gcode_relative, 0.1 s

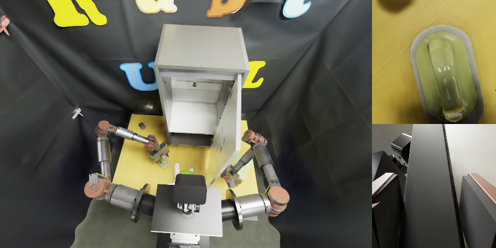R 147 -198 483, -14 50 85, 94 33 -3, 31. L 331 204 115, -19 -23 -95, -73 68 -2, 72. Camera -87 17 1396, 51 2 -86, 6 -100 2

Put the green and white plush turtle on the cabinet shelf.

T1 G91 G1 X0.0 Y0.0 Z0.0 A0.0 B0.0 C0.0 S24.8
T2 G91 G1 X-7.0 Y-10.3 Z4.4 A1.4 B-1.2 C-5.5 S72.0
